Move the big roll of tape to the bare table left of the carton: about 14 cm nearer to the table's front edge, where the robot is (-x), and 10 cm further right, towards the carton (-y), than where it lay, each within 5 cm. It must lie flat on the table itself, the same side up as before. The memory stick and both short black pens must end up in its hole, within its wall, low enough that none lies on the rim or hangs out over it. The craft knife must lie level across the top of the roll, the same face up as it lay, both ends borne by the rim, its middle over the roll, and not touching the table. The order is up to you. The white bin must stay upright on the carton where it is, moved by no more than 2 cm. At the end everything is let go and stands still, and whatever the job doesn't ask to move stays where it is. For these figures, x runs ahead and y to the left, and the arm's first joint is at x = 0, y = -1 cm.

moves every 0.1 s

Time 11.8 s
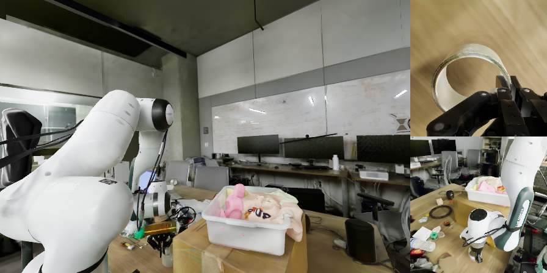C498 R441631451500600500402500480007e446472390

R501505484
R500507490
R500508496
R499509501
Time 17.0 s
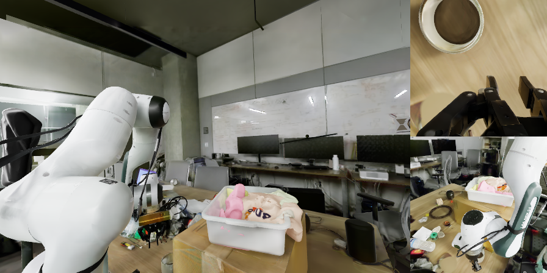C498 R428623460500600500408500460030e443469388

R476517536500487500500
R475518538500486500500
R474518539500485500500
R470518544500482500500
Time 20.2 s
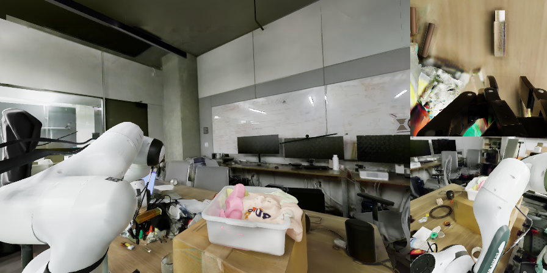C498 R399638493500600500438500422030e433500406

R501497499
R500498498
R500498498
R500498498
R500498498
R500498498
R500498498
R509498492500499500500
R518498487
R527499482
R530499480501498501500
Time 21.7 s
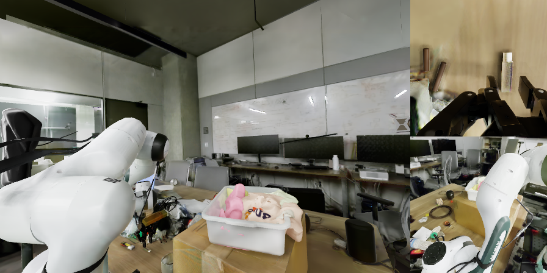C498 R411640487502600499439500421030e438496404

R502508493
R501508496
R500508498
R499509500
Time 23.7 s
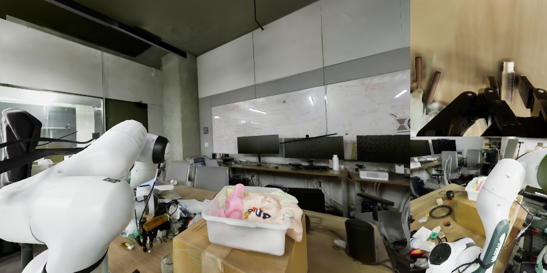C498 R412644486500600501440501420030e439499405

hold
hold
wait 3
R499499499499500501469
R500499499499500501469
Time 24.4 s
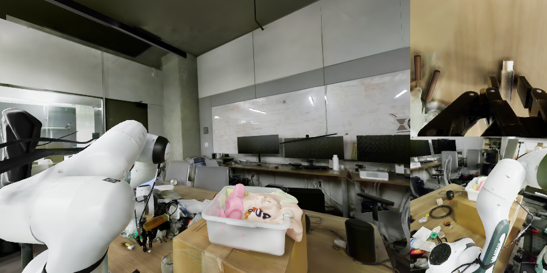C498 R411644486500600501440500420022e439499405

R501500499499500500473
R501500499499500500482
R500500498499500500487
R500500498499500500487
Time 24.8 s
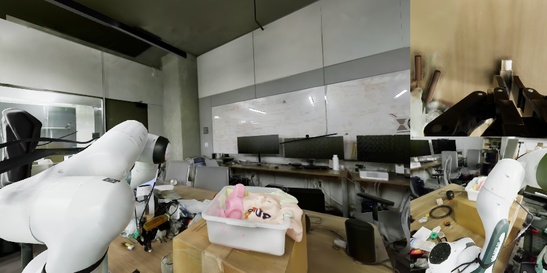C498 R411644486500600500440500420013e439499405

R500500499500500500487
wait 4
R500491499
R500481499
R510467490500501500490
R520454481
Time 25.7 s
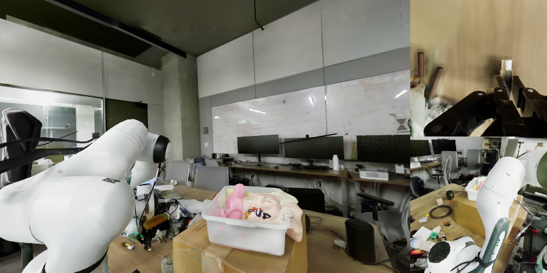C498 R412641486499600501440500420013e440497404

R530454469499503499490
R536459459499504499490
R537466453499504499490
R525476462
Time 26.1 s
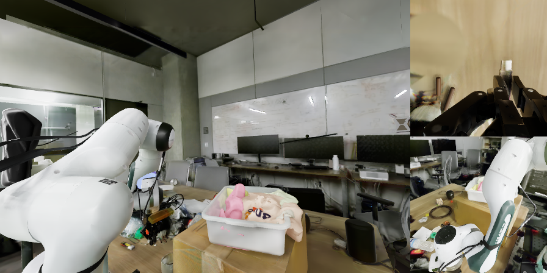C498 R422633479500600499437500422013e445486399

R524479463500503501490
R525480464501503501490
R529479462502503501490
R523481470502503501490
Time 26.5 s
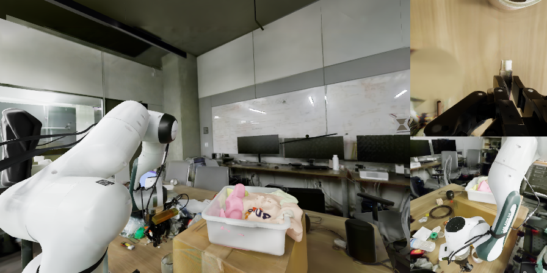C498 R430630471500600498435499424013e449480395

R525483468502503500490
R527485467502503500490
R531487463502504500490
R525488471503503500490
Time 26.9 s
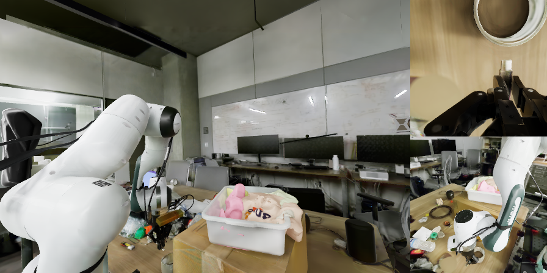C498 R437629462500600497433498426013e452476391

R526490472503503500490
R523491474503503500490
R522492475503503499490
R521492478503502499490
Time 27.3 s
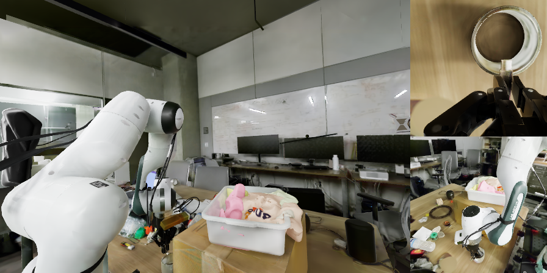C498 R444629456499600498431498428013e455473389

R518492481503502499490
R513491487503501499490
R512491489503501499490
R511490490503500499490
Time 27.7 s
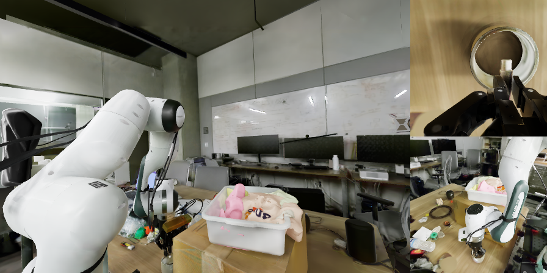C498 R447630452499600497430497429013e456472387

R511491490503500499490
R511491490503500499490
R511491490503501499490
R511491491503501499490
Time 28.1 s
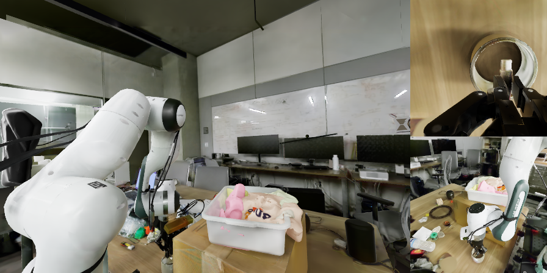C498 R449630450499600497430497429013e457472387

R509490493503500499490
R507490495503500499490
R506490496503500499490
R505490497503500499490
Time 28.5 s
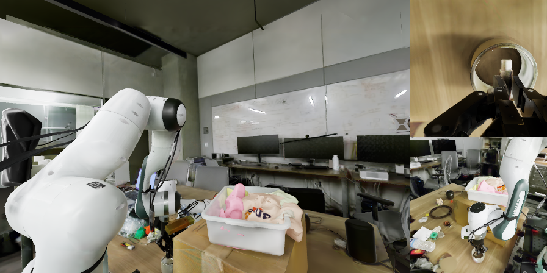C498 R450630449499600497430497429013e458472386

R504490497503500499490
R504490498503500499490
R504491497
R503493497
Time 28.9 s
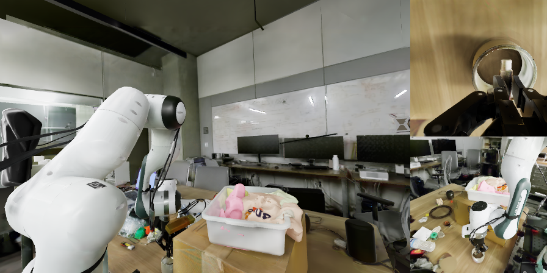C498 R451628449499600499430499429013e457470385

R501496498
hold
hold
R499502502
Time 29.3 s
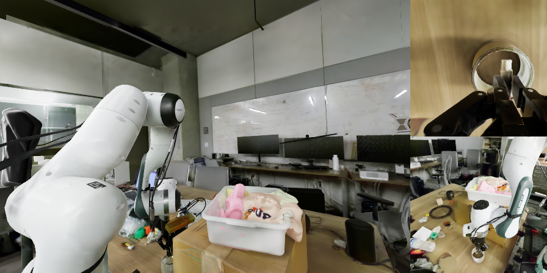C498 R452627448500600500430500429013e457469384

R499502502
R499502502
R499502502
R499502502
R499502502
R499502502
R499502502
R499510502
R500518502
R500524502
R500526503
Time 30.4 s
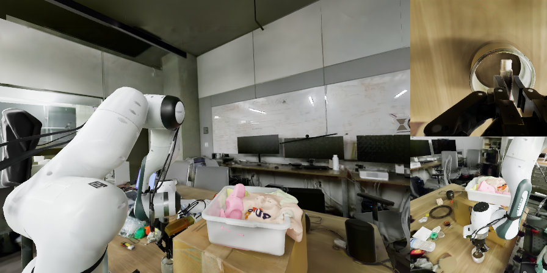C498 R451631448500600500430500429013e457471386

R500524503
R501518504
R501514504
R501512504
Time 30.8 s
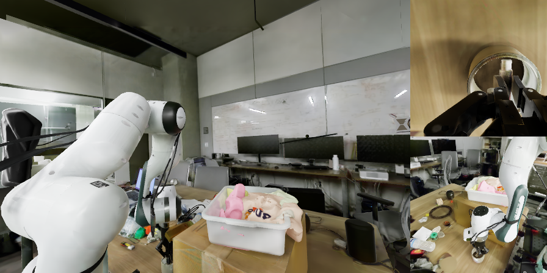C498 R451635448499600499430499429013e457475389

R501512504
R501512504
R501512503
R501510503
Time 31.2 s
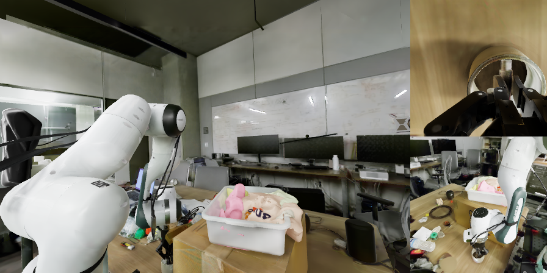C498 R451638448500600500430499429013e457477391

R501509503
R501507503
R501505503
R501504503
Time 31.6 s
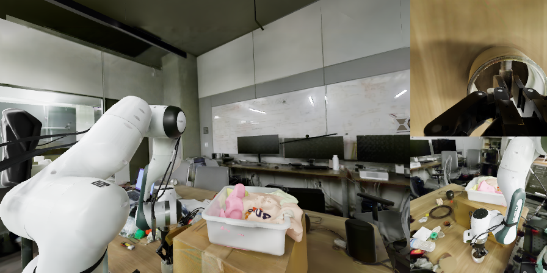C498 R451639448500600500430499429013e457478391

R501503502
R501503502
R501502501
hold
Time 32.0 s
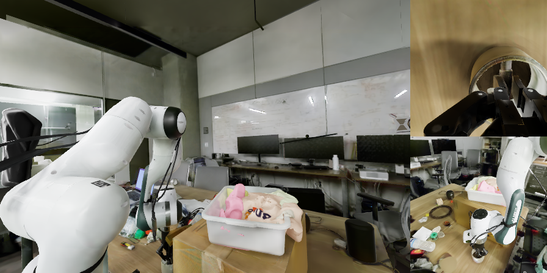C498 R451640448500600500430500429013e457478392

hold
hold
hold
hold
R500500500500500500514
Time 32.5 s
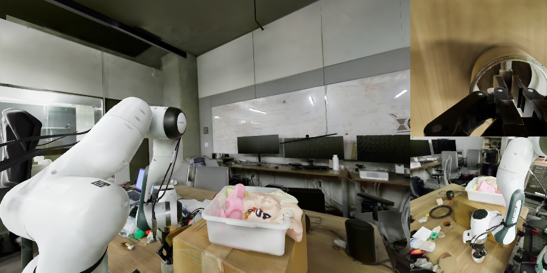C498 R451640449500600500430500429013e457479392

R500500500500500500511
R500500500500500500511
hold
hold
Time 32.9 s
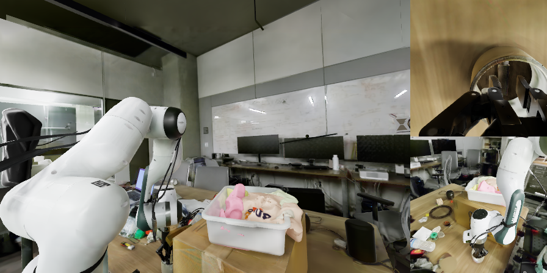C498 R451640449500600500430500429024e457478392

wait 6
R500490500
R500480500
R498460503
R496441506
R491447514499502500500
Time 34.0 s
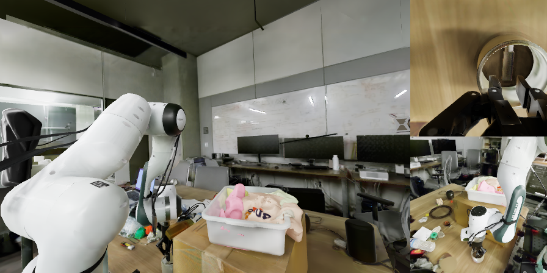C498 R451633453500600502430502429024e456475390

R488460521498503500500
R484476526497503500500
R486489519496503501500
R485498524496503501500
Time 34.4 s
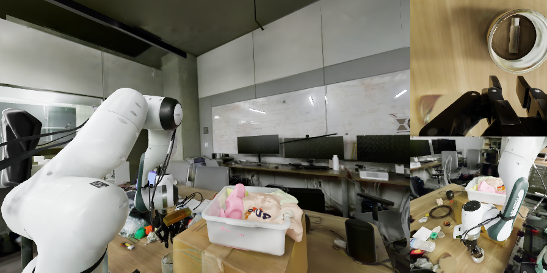C498 R448624461501600503428503430024e454471387

R484504530497504502500
R481508538497504502500
R484508531497503502500
R483509533497504502500
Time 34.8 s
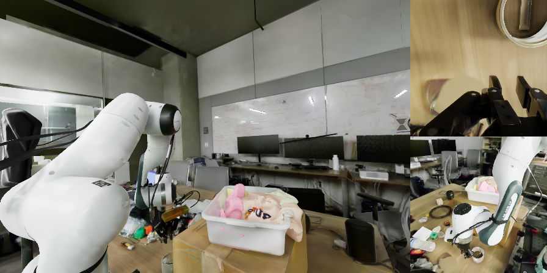C498 R444625471501600503427503432024e452475391

R482509536497504502500
R480509541497504502500
R483508532497504502500
R482509534497504502500
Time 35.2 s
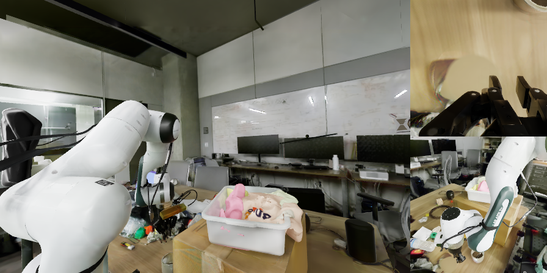C498 R439627482502600503425503434024e450482396

R482509536496504502500
R481509541496504502500
R484508533497504502500
R483512531497504503500
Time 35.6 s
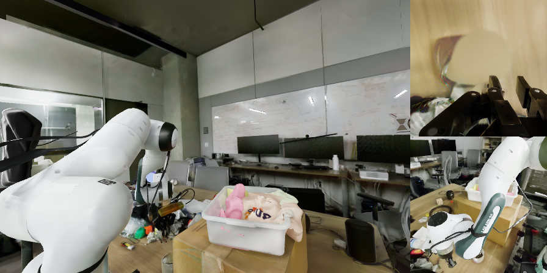C498 R435628492502600503423504436024e447489400

R485514527497504503500
R486514525497503503500
R487513523497503503500
R488512519497503503500
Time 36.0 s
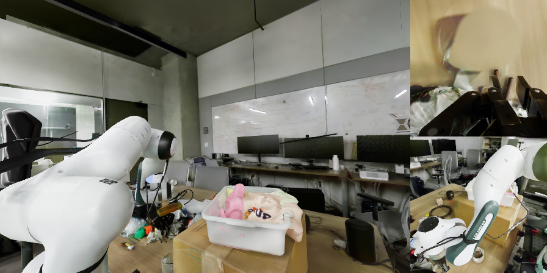C498 R432631500502600503422504437024e445496404

R490509513497503503500
R492509508496502502500
R493509505496502502500
R493510503497502502500
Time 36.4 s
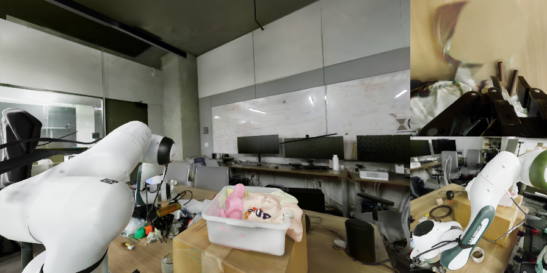C498 R431634503502600503422503438024e444500405

R494510502497501503500
R494511501497501503500
R495511502497501502500
R495508501497501502500
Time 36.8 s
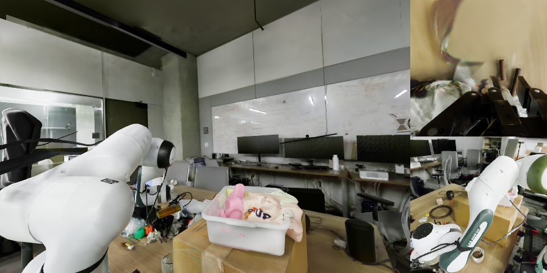C498 R430636504502600503421503438024e444503406

R496505499497501502500
R497503498497501502500
R498501497496501502500
R498501496496501502500
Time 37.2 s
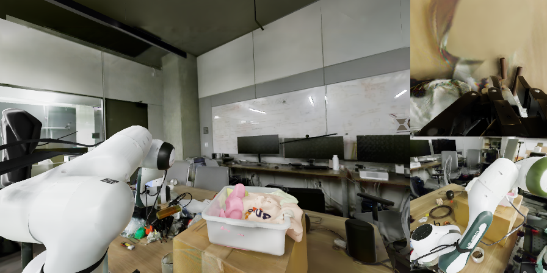C498 R430637505502600503421503439024e443505406

R498501496496501502500
R497501497497500502500
R497501498
hold
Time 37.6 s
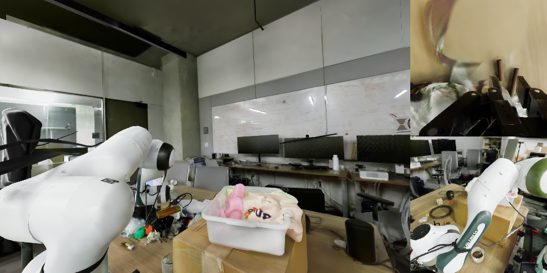C498 R429637504500600500420500439024e443505407

hold
hold
hold
hold
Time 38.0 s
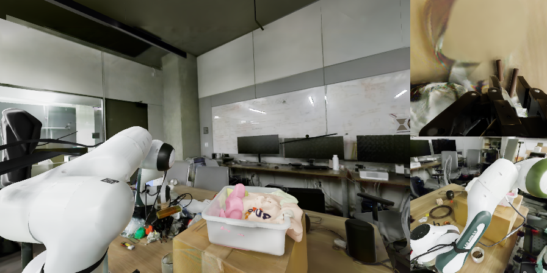C498 R429638504500600500421500439024e443506407

hold
R498504498500498500520
R496509497500496500520
R496509497501496500517
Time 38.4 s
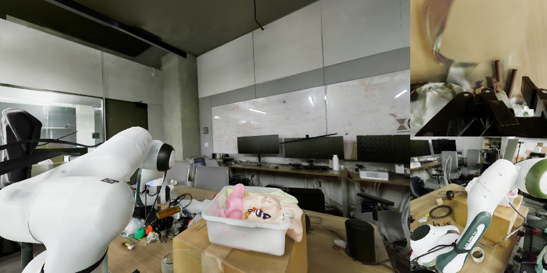C498 R428638503500600499422499437039e443506407

R497511498501496500508
R498510500501496500500
R498509502502496500500
R499509503502497500500
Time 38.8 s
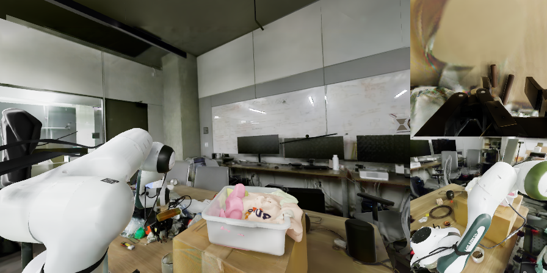C498 R428641502499600498424498435044e443508407

R500509504503498499500
R500508504503499499500
R501507505503499499500
R501506505503499499500
